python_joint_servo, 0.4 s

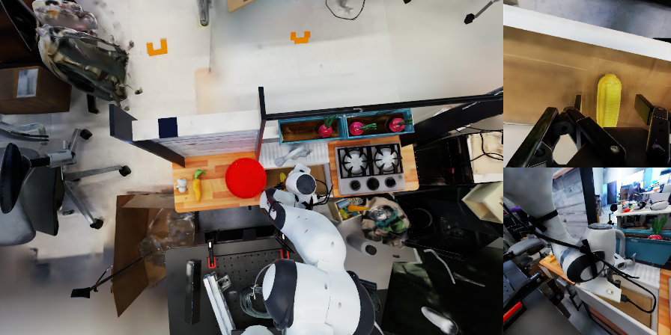R joints -24 74 4 -95 -5 170 -33, 537 -182 38, 3 5 -100, -24 97 4, 73. Camera 527 -12 1143, 9 -1 -100, -7 -100 0
arm.servo_j([-0.420, 1.288, 0.064, -1.656, -0.082, 2.965, -0.568])
arm.gripper.move(0.073)

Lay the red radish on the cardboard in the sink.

arm.servo_j([-0.446, 1.072, 0.080, -1.838, -0.083, 2.923, -0.574])
